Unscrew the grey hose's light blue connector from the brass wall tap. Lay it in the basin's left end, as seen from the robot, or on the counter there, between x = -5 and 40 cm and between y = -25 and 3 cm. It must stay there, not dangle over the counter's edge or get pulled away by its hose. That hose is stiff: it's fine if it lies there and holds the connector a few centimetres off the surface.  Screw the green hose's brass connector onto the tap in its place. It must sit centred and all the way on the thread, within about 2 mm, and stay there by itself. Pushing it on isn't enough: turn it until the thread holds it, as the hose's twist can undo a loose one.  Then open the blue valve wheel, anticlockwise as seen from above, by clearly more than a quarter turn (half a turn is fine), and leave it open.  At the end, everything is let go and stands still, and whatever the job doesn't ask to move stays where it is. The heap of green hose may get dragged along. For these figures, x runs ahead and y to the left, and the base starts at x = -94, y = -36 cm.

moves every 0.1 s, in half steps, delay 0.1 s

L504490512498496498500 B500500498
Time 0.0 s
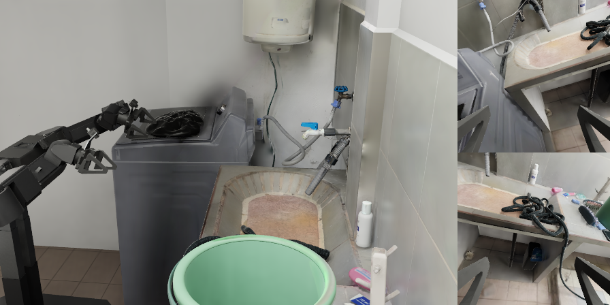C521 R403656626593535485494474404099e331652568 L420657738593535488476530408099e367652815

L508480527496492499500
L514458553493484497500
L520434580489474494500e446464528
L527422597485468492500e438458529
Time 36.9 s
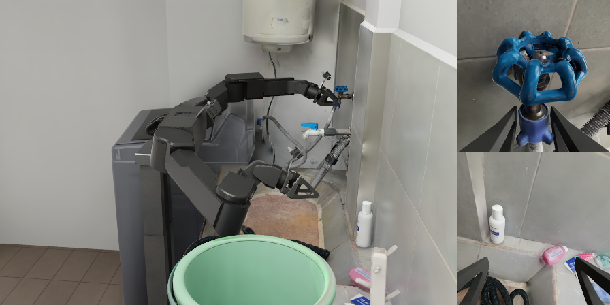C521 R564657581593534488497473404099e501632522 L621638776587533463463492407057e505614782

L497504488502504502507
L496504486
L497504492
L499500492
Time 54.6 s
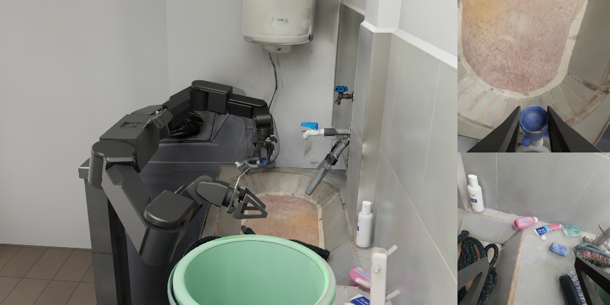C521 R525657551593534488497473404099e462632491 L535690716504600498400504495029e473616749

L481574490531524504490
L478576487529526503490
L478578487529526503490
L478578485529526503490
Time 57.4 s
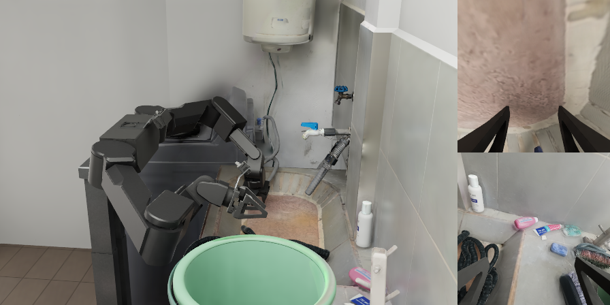C521 R525657551593534488497473404099e462632492 L529728712511593535404500529055e490631738

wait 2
L499488494
L497476490
L495450476
L496428468
L500414454491496493500
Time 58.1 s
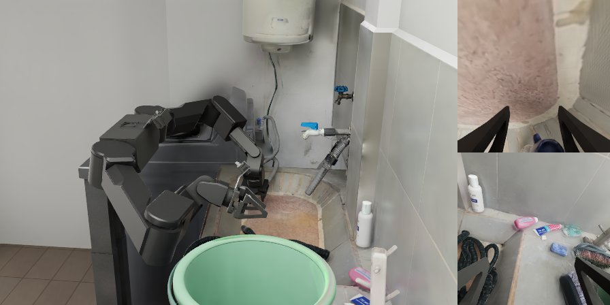C521 R525657551593534488497473404099e462632492 L528721708510592537404498529055e490629738

L495414444487490494500
L493416430481484490500
L494418418476478487500
L490420415476478489496
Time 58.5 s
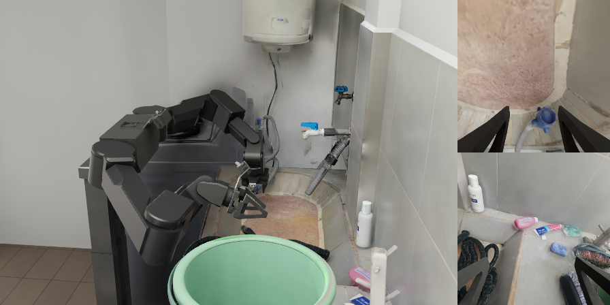C521 R525657551593534488497473404099e462632492 L527705692510596526401507512054e489621739

L489420413476478489500e501448490
L494436416478482489500e510448481
L493450424485490492500
L484472431486490498500
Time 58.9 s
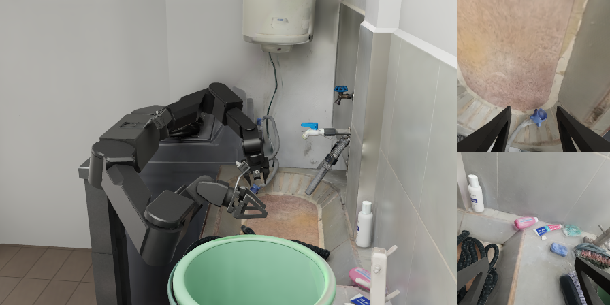C521 R525657551593534488497473404099e463632492 L526694677514598514401515495051e490616736

L488484431487490496500
L492490422485490494500e534484462
L486500417485490496500e541484455
L487498457
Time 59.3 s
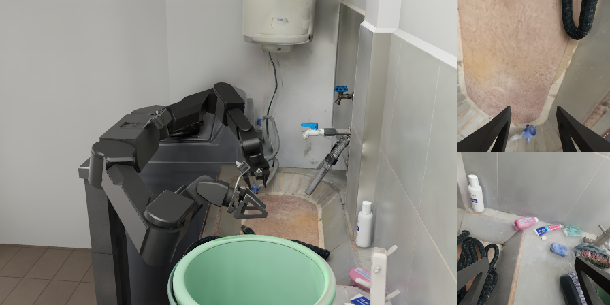C521 R525657551593534488497473404099e463632492 L526693664517598507403518483051e495615731

L488496455492496499500
L493500440488488497500
L488504421488490498500
L483506444492498501500e529496460
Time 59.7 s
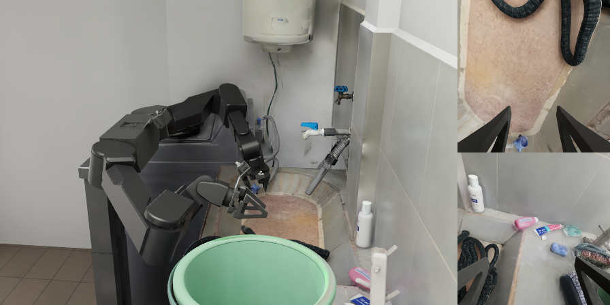C521 R525657551593534488497473404099e463632492 L526693654520598502406520473051e501615724

L488504447490496499500e526494463
L495502444489488495500
L489504425487490496500
L484504448492496501500
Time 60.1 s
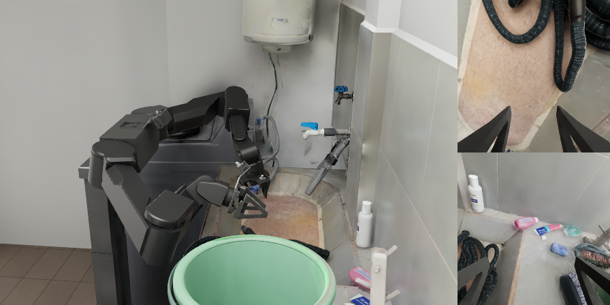C521 R525657551593534488497473404099e463632492 L526694642524597496409521464051e507617715

L484506450492496501495
L494504438489490495495
L486510421488492497500
L486506447492496501500
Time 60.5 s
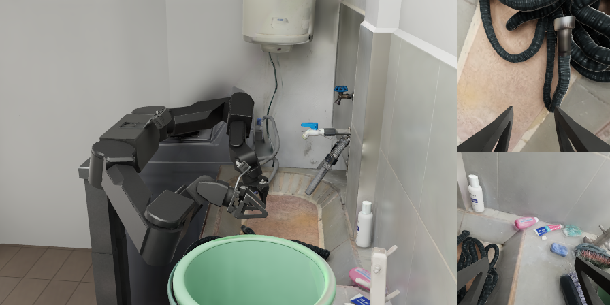C521 R525657551593534488497473404099e463632492 L524697630526596492412520457046e512620706

L491506461496498500500e515500460
L499508462496496498500e515500458
L495510458498500498500
L500510468
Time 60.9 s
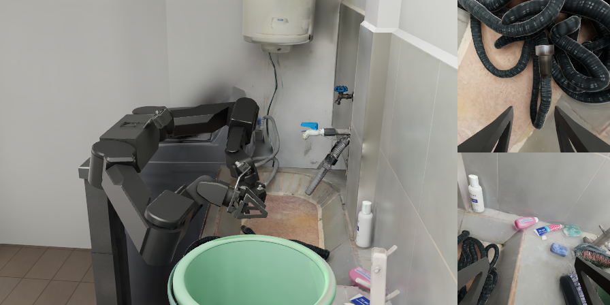C521 R525657551593534488497473404099e463632492 L522698621527596488412519456046e516623697

L501510478498496500500
L504506483
L503504488
L505504487
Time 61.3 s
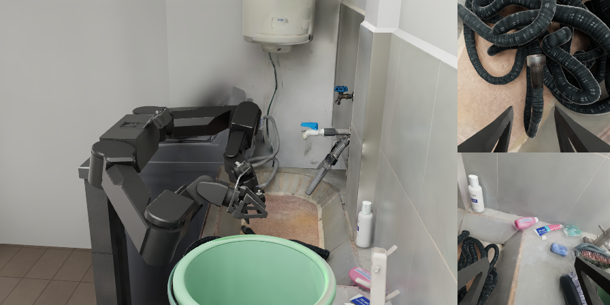C521 R525657551593534488497473404099e463632492 L521700618526596489413518455046e518625692

L502504486
L502504486
L504504485
L505502489
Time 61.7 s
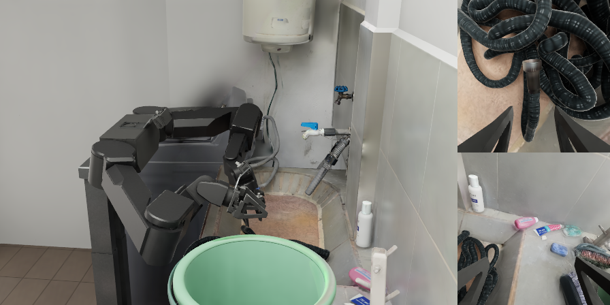C521 R525657551593534488497473404099e463632492 L521701615526596489413518455046e518626690

L503500496
L504498500
L506498501
L504498500
L504498500
